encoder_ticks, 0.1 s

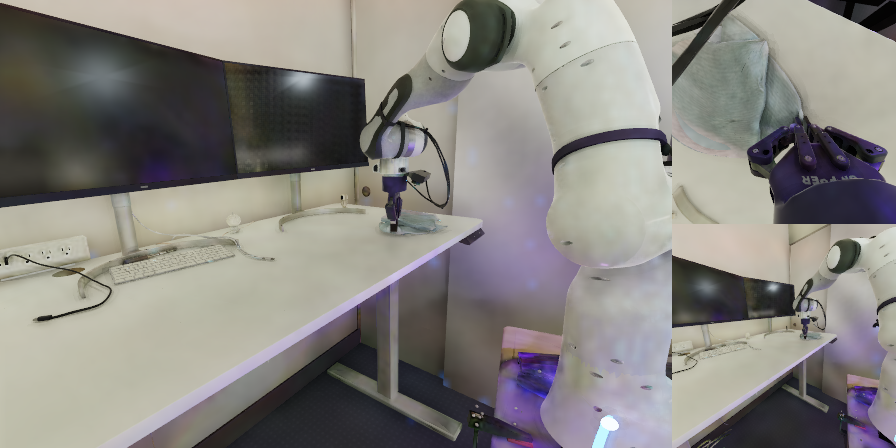R joints -31 23 -14 -103 7 125 -53, 459 -447 27, -1 0 -100, -10 100 0, 9. Camera 133 529 284, 47 -85 -23, -88 -48 -3
1690,2306,1888,871,2131,3473,1445,9

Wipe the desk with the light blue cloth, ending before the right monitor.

1692,2300,1888,864,2129,3475,1448,0
